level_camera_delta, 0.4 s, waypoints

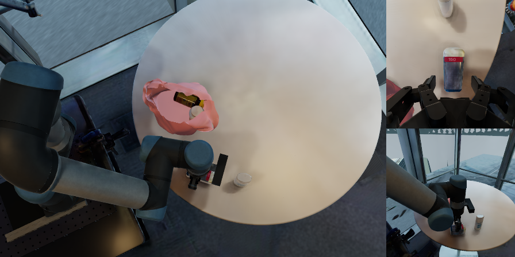R 12 1314 198, -1 100 0, -28 -1 -96, 66. Camera 1395, 0 97 25, 100 0 0

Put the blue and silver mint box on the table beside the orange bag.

R502463499500500499499
